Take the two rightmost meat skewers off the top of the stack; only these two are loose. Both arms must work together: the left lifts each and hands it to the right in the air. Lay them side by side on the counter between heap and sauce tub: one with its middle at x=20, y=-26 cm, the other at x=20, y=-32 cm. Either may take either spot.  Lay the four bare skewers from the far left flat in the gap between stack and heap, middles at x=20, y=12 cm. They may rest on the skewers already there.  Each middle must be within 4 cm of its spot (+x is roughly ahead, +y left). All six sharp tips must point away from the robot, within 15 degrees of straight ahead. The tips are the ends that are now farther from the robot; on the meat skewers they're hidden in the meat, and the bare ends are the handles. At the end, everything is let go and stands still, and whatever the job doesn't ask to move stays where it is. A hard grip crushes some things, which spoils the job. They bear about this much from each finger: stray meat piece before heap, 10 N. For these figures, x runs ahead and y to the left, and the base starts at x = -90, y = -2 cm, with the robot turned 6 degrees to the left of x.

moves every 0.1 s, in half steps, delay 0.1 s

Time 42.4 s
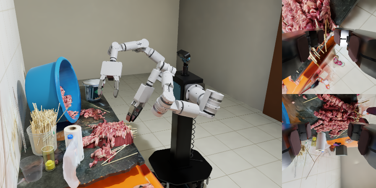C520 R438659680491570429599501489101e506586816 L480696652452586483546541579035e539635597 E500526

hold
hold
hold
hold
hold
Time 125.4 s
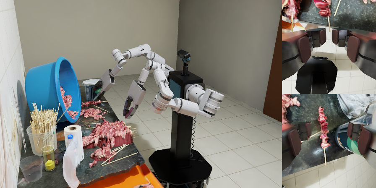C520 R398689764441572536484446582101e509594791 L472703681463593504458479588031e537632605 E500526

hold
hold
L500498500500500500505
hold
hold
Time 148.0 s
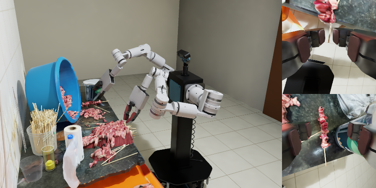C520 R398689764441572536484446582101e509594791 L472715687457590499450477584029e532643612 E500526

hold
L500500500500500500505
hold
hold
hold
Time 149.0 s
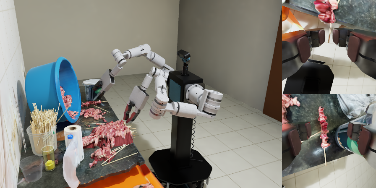C520 R398689764441572536484446582101e509594791 L472715687457590499450477584027e532643612 E500526

hold
L500498500500500500505
hold
hold
hold
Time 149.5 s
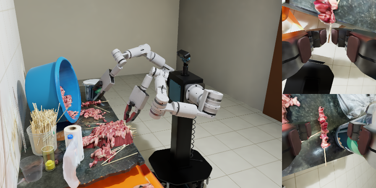C520 R398689764441572536484446582101e509594791 L472715687457590499450477583030e532643612 E500526

hold
hold
hold
hold
hold
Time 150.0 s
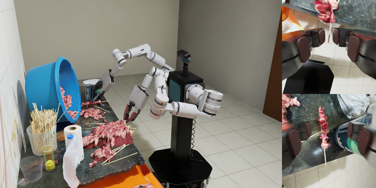C520 R398689764441572536484446582101e509594791 L472715687457590499450477583026e532643612 E500526

hold
L500500500500500500505
hold
hold
hold
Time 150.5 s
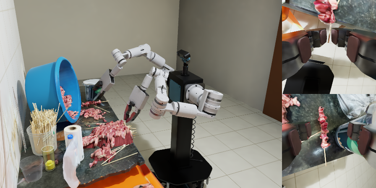C520 R398689764441572536484446582101e509594791 L472715687457590499450477583030e532643612 E500526

hold
hold
hold
hold
hold
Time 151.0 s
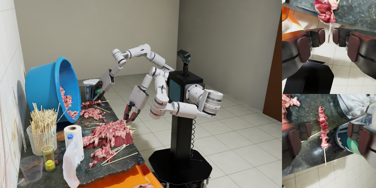C520 R398689764441572536484446582101e509594791 L472715687457590499450477583026e532643612 E500526

hold
hold
hold
hold
hold
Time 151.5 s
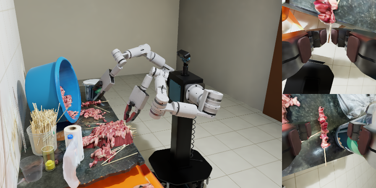C520 R398689764441572536484446582101e509594791 L472715687457590499450477583030e532643612 E500526

hold
hold
hold
hold
hold
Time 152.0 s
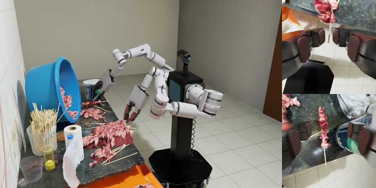C520 R398689764441572536484446582101e509594791 L472715687457590499450477583025e532643612 E500526

hold
L501500498500500500505
hold
hold
L500500500500500500505
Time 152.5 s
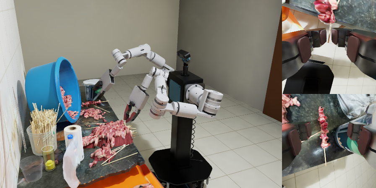C520 R398689764441572536484446582101e509594791 L472715687457590499450477583031e532643612 E500526

hold
hold
hold
hold
hold
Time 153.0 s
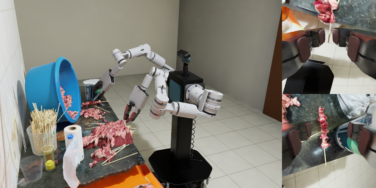C520 R398689764441572536484446582101e509594791 L472715687457590499450477583025e532643612 E500526

hold
hold
hold
hold
L500500500500500500505
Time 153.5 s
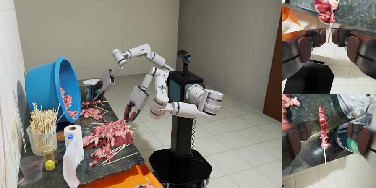C520 R398689764441572536484446582101e509594791 L472715687457590499450477583030e532643612 E500526

hold
hold
hold
hold
hold
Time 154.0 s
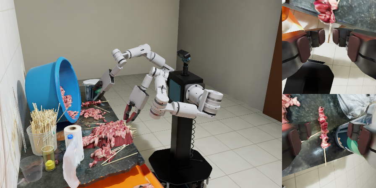C520 R398689764441572536484446582101e509594791 L472715687457590499450477583024e532643612 E500526

hold
hold
hold
hold
L498506501490500507500
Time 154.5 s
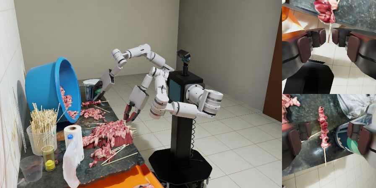C520 R398689764441572536484446582101e509594791 L472715687457590499450477583031e531643614 E500526

L494510500480502513500
L496514501475504514500
L494512500475502515500
L498508501485502510482
L499502502495502503484
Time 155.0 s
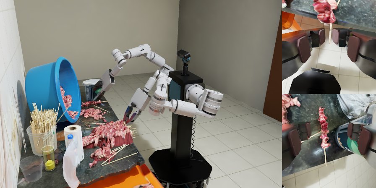C520 R398689763441572536484446582101e509594791 L472719687447583484453488588014e530641623 E500526

hold
hold
hold
hold
L500500500500500500506
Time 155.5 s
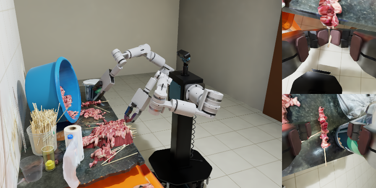C520 R398689763441572536484446582101e509594791 L471719687447583484453488588013e530641624 E500526

hold
hold
L500500500500500500507
hold
hold
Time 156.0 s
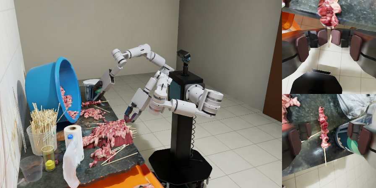C520 R398689763441572536484446582101e509594791 L471719687447583484453488588010e530641624 E500526

L500500500500500500506
hold
hold
hold
L500500500500500500506
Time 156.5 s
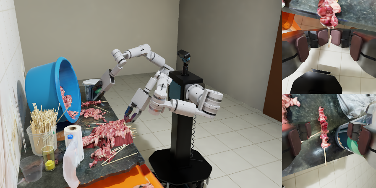C520 R398689763441572536484446582101e509594791 L471719687447583484453488588013e530641624 E500526

hold
hold
hold
L500500500500500500505
hold
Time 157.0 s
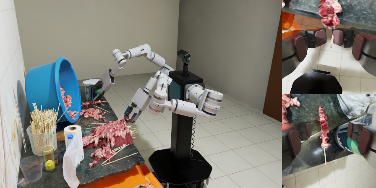C520 R398689763441572536484446582101e509594791 L471719687447583484453488588011e530641624 E500526

hold
L500500500500500500506
hold
hold
L500500500500500500505
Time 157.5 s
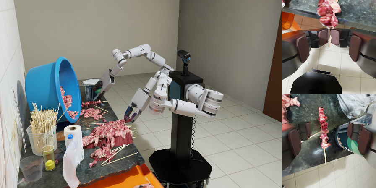C520 R398689763441572536484446582101e509594791 L471719687447583484453488588013e530641624 E500526

hold
hold
L500500500500500500507
hold
hold
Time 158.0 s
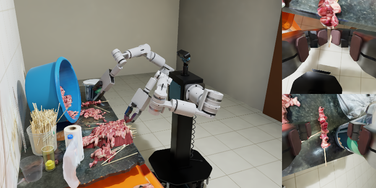C520 R398689763441572536484446582101e509594791 L471719687447583484453488588010e530641624 E500526

hold
hold
hold
hold
L500500500500500500505
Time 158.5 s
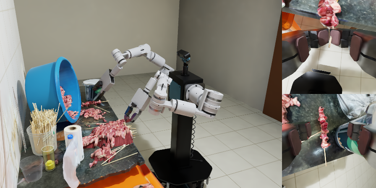C520 R398689763441572536484446582101e509594791 L471719687447583484453488588014e530641624 E500526

hold
hold
L500500500500500500507
hold
hold
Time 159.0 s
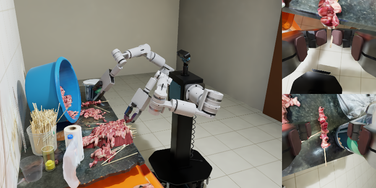C520 R398689763441572536484446582101e509594791 L471719687447583484453488588010e530641624 E500526

L499490498
L499484498
L496476499
L494472498
L495470496500500500505
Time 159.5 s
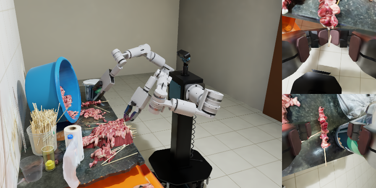C520 R398689763441572536484446582101e509594791 L470714686447583483453487588013e531638624 E500526

L495472496
L495472496e509470496
L495472496e509468496
L495478496
L498490499
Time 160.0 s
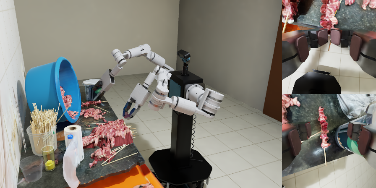C520 R398689763441572536484446582101e509594791 L469707685447583483453488588011e532633624 E500526

hold
hold
hold
hold
L500500500500500500505
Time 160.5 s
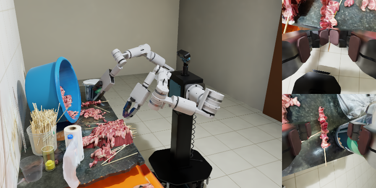C520 R398689763441572536484446582101e509594791 L469707685447583483453488588013e532633624 E500526

hold
hold
hold
hold
hold
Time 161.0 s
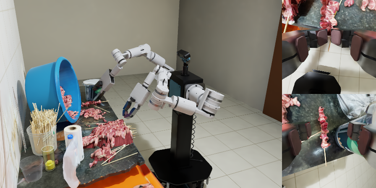C520 R398689763441572536484446582101e509594791 L469707685447583483453488588012e532633624 E500526

hold
L500500500500500500506
hold
hold
hold
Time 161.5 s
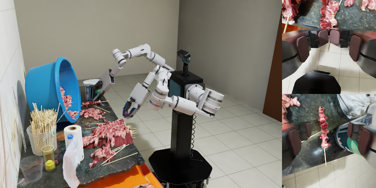C520 R398689763441572536484446582101e509594791 L469707685447583483453488588011e532633624 E500526

hold
hold
hold
hold
L500500500500500500506
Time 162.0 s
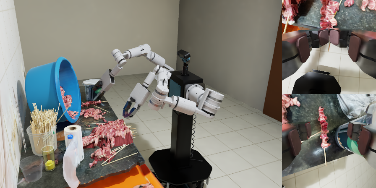C520 R398689763441572536484446582101e509594791 L469707685447583483453488588012e532633624 E500526

hold
hold
hold
hold
hold
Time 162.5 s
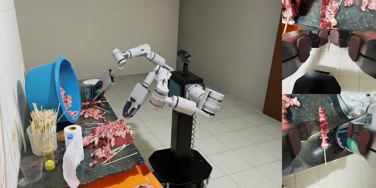C520 R398689763441572536484446582101e509594791 L469707685447583483453488588011e532633624 E500526

hold
L500500500500500500505
hold
hold
hold
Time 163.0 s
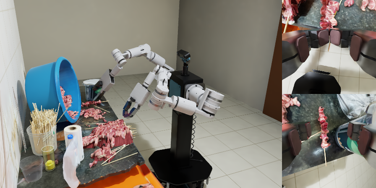C520 R398689763441572536484446582101e509594791 L469707685447583483453488588010e532633624 E500526

L500500500500500500506
hold
hold
hold
L500500500500500500506
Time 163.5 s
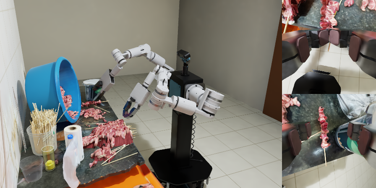C520 R398689763441572536484446582101e509594791 L469707685447583483453488588012e532633624 E500526

hold
hold
hold
L500500500500500500506
hold
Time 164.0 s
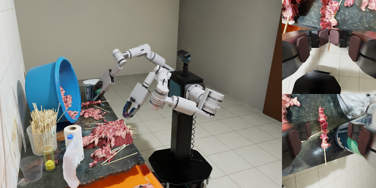C520 R398689763441572536484446582101e509594791 L469707685447583483453488588012e532633624 E500526

hold
hold
L500500500500500500506
hold
hold
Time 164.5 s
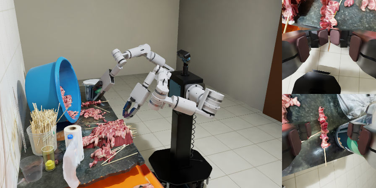C520 R398689763441572536484446582101e509594791 L469707685447583483453488588010e532633624 E500526

hold
L500500500500500500506
hold
hold
hold
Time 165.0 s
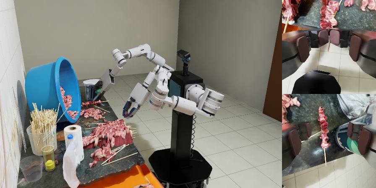C520 R398689763441572536484446582101e509594791 L469707685447583483453488588011e532633624 E500526

L500498500500500500506
hold
hold
hold
L500500500500500500506
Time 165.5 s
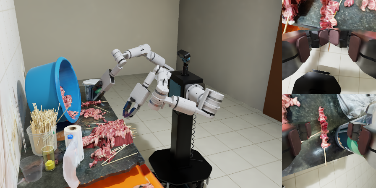C520 R398689763441572536484446582101e509594791 L469707685447583483453488588013e532633624 E500526

hold
hold
hold
L500500500500500500506
hold
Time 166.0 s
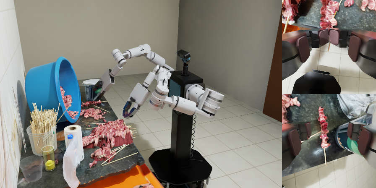C520 R398689763441572536484446582101e509594791 L469707685447583483453488588012e532633624 E500526

hold
hold
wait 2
L500500500500500500505
hold
hold
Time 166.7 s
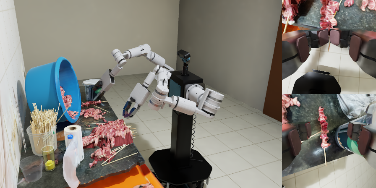C520 R398689763441572536484446582101e509594791 L469707685447583483453488588011e532633624 E500526

hold
hold
hold
hold
L500500500500500500506
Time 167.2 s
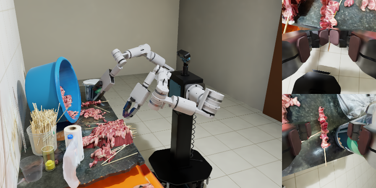C520 R398689763441572536484446582101e509594791 L469707685447583483453488588012e532633624 E500526

hold
hold
L500500500500500500505
hold
hold
hold
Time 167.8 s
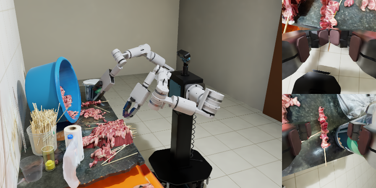C520 R398689763441572536484446582101e509594791 L469707685447583483453488588012e532633624 E500526

L500500500500500500506
hold
L504502507494508500519
L506506514489518501521
L508510517487520502506
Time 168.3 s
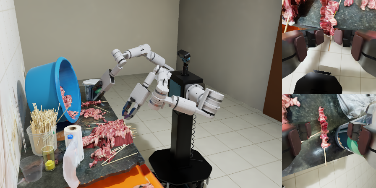C520 R398689763441572536484446582101e509594791 L470708686446582483459491591033e532632625 E500526

L508510515487518502500
L505506510492512500500
L501508502498504499505
L500512500e502494494
L500514500e503494497
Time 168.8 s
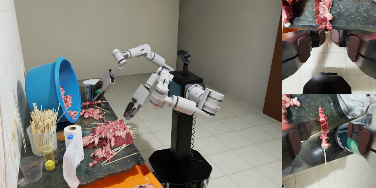C520 R398689763441572536484446582101e509594791 L471710689443581484467496594028e532632626 E500526

L499510498
L500512500
L500512500
L500510500500500500505
L500508500
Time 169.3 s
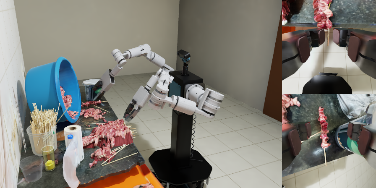C520 R398689763441572536484446582101e509594791 L471713689443581483467497594030e532632626 E500526

L500508500
L500506500500500500505
L501506498
L501506498
L500506500
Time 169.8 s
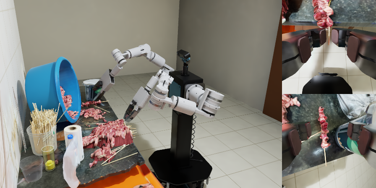C520 R398689763441572536484446582101e509594791 L471714689443581483467497594031e532633626 E500526

L500504500
L500504500
L500506500
L500506500
L500504500
